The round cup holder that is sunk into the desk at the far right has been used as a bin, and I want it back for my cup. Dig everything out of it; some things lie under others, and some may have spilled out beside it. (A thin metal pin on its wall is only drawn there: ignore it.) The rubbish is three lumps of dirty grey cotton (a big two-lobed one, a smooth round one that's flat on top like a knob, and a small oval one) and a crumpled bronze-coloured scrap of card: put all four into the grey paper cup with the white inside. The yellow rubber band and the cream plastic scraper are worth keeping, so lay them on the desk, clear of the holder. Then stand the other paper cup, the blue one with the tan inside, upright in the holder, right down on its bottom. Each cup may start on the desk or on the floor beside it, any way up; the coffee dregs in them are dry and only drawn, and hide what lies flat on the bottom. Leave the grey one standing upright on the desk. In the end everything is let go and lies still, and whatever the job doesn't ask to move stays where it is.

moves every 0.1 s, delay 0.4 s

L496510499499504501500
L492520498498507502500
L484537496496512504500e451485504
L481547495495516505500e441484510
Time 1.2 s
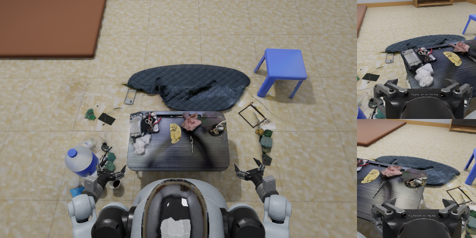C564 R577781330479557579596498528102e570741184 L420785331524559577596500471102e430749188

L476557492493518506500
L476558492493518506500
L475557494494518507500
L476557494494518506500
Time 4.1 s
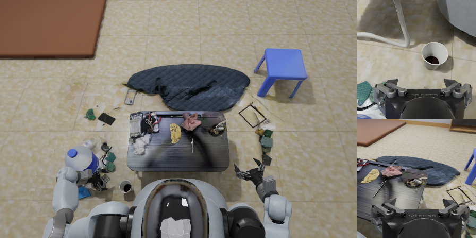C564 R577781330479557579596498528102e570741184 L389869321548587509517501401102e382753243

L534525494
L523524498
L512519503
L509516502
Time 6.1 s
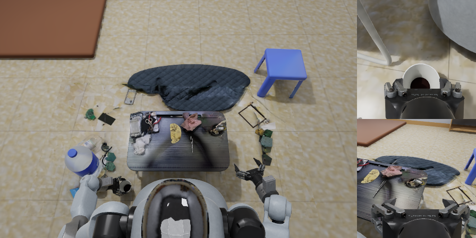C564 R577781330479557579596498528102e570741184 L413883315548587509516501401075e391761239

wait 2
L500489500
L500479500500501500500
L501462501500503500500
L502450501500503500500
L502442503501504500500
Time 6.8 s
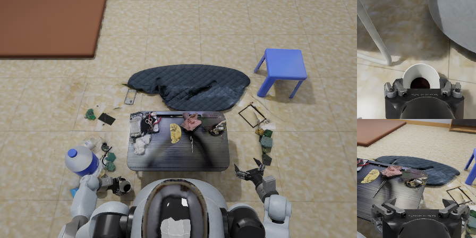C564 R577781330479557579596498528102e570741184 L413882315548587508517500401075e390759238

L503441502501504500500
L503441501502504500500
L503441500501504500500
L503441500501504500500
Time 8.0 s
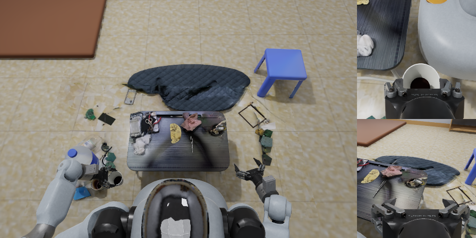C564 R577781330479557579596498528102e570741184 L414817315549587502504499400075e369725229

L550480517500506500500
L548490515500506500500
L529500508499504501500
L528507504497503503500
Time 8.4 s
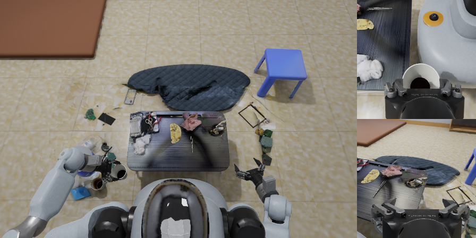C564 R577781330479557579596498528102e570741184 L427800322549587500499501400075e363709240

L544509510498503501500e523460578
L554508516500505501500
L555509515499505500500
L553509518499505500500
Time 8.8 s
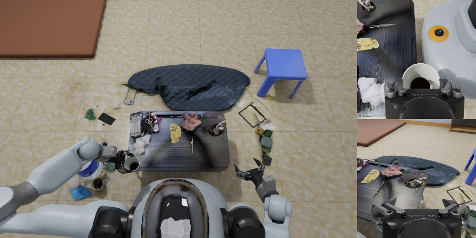C564 R577781330479557579596498528102e570741184 L442797329549587498495501400075e362683269

L552509520500504501500
L553508521500504500500
L553507521500504500500e535514545
L551508523500503500500e535517540
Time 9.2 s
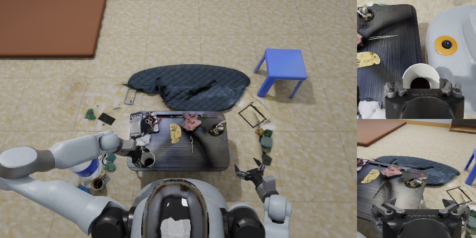C564 R577781330479557579596498528102e570741184 L464800337549587495489500401075e374673298

L554506523500503499500
L554507524500503500500
L553507524501503500500
L552507524501503500500
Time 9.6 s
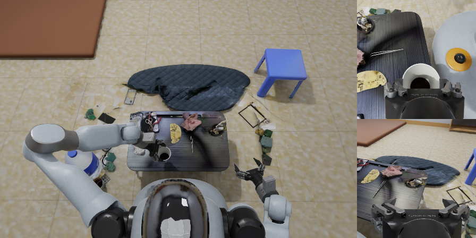C564 R577781330479557579596498528102e570741184 L485803346548587492483500401075e389676318

L552508523500503500500
L553507524e544522521
L551507525500502500500e542524517
L550506523500503499500
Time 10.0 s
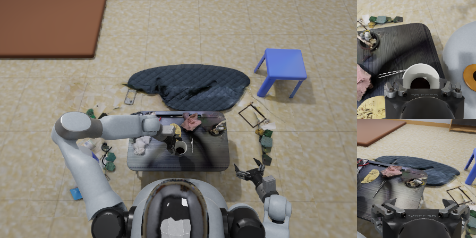C564 R577781330479557579596498528102e570741184 L507805355548587490479500402075e407682331

L539505521
L529504516
L513503509
L504501503
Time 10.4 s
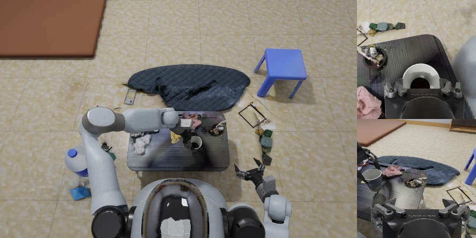C564 R577781330479557579596498528102e570741184 L528808363547587487474500403075e423689339

hold
hold
hold
L499503500
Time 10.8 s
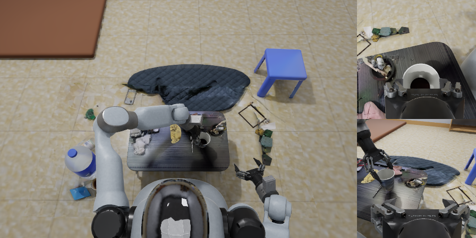C564 R577781330479557579596498528102e570741184 L535809367548587488474501403075e432692341

L499506500
L500507500
L500505500
L500505500
L500506500
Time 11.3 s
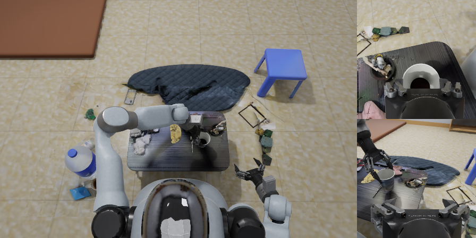C564 R577781330479557579596498528102e570741184 L535810367548587487474500403075e432693341

L500507500
L501505500e499509500
L500505501e498509500
L501505500
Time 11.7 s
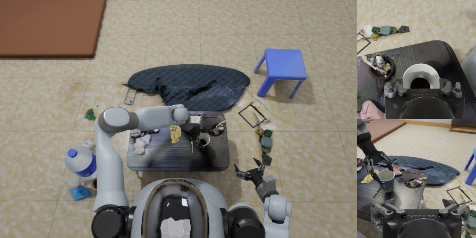C564 R577781330479557579596498528102e570741184 L535812367548587487475500403075e432694341

L499506501
L500504501
L500505500
L500506500
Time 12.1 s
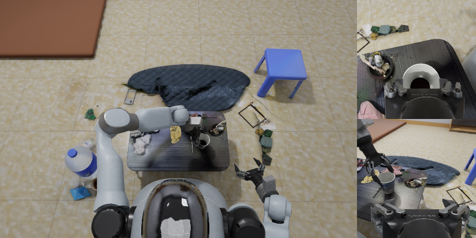C564 R577781330479557579596498528102e570741184 L535814367547587487474500403075e432697341

L500506500
L501505501
L501505500
L500504500
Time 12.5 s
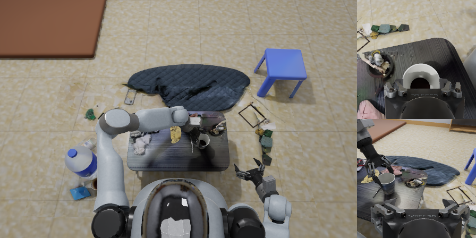C564 R577781330479557579596498528102e570741184 L535816367548587487474500403075e432698341

L500505500
L500506501
L500505500
L500500500
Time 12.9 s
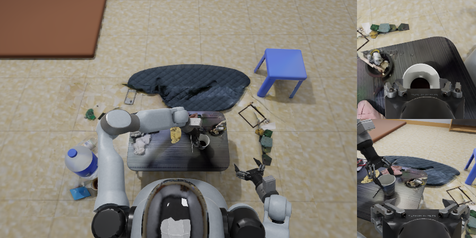C564 R577781330479557579596498528102e570741184 L535817367548587487474500403075e433699341

hold
hold
hold
hold
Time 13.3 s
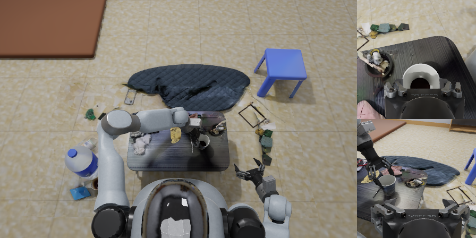C564 R577781330479557579596498528102e570741184 L535818367548587488474500403075e433700341

L500500500500500500522
L500500500500500500522
L500500500500500500517
L500500500500500500505
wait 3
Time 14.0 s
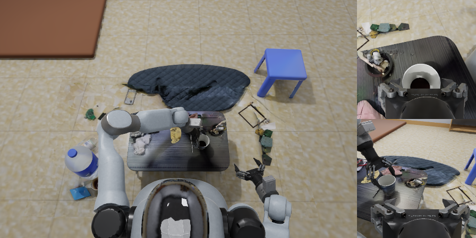C564 R577781330479557579596498528102e571741184 L535818367548587488474500403096e433699341

R499504507499496497500 L497490501
R497507514498491495500 L494481502
R495512526496484491489e567500532 L483467504
R494517533495480488489e583495547 L474459503
R493519538495477486484 L461464501
R493520539494476486490 L453473498
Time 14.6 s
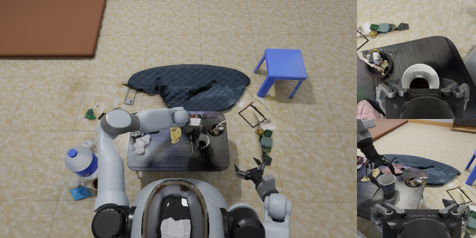C564 R577783333476559577594495533102e579741189 L534815367547587488474500403096e430696340

R494520540494476485486 L445483495
R496520541494476485490 L445485495e453489479
R495520540494476485485e554459590 L445486494e454491476
R497519542495476485490e537466590 L447485494
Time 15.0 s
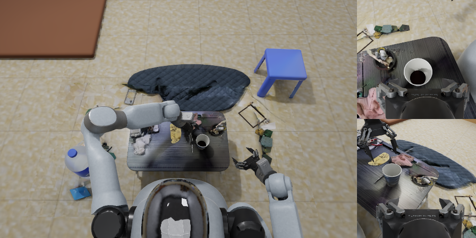C564 R574791346466570563577483561085e607738210 L519802368548587488474500403096e417687337

R498519541494476484486 L446485495
R497518544494476484490 L445485496
R494516550495475485485 L447486497
R491515553495474485490 L448486497
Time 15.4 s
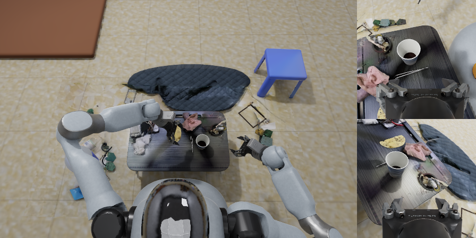C564 R571799361463582544547476585069e626731243 L497796366548587488474500403096e400682327

R491513552496476486486 L460489497
R492513548496477487490 L471492498
R493515544494477486485 L486496498
R493516544494478486490e462489570 L495499500
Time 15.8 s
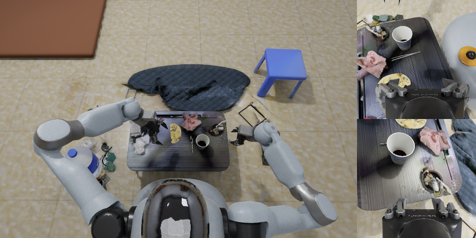C564 R571808375471593524510478597053e623734272 L475790364548587487474500403096e387678317

R493515543495479487486e460482565
R498515540495479486491
R499512531496484489491
R497509523497489492495
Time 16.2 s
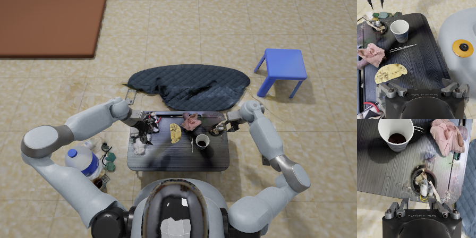C564 R567815392483598509472487595037e608737300 L468788364548587488475500403096e382677312

R502505511498495495500
R500501504e495492508
R502500501e502493503
R504499501
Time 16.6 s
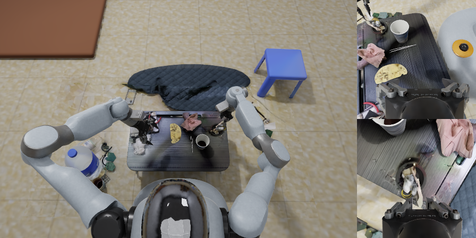C564 R567820405498600501448498586026e595732318 L468788364548587488474500403096e382677312

R503499500
hold
hold
hold
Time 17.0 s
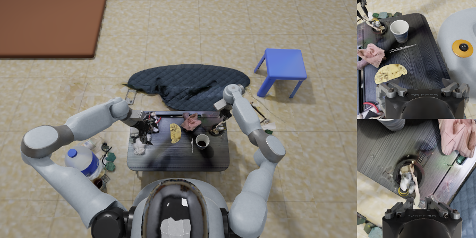C564 R566821406499600500447499585025e591730321 L468788364548587488474500403096e382677312

hold
R500503500
R500505500
R499507500
R498506500
R498506500e501492504
R499506500e501491504
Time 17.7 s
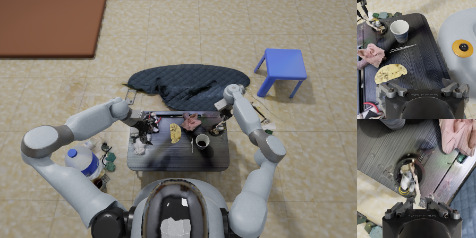C564 R567821406500600501448499585025e592730321 L468788364548587488474500403096e382677312

R504506500
R503504500
R500504500
R499506500
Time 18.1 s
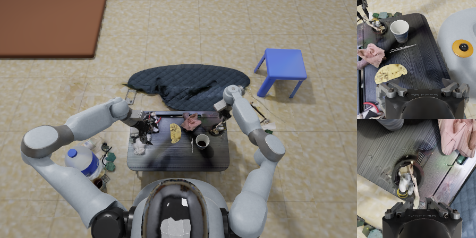C564 R566824406499600500447499585025e591729322 L468788364548587488474500403096e382677312

R499508500e499495503
R498506499e500494503
R502504500
R500505501
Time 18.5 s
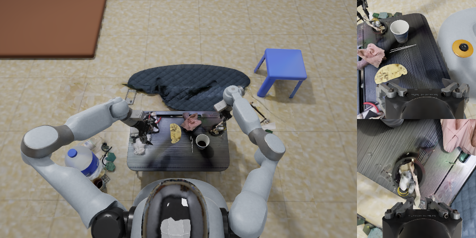C564 R567825406499600501448499585025e591728322 L468788364548587488474500403096e382677312

R499507501
R498505500
R498505499
R499505500
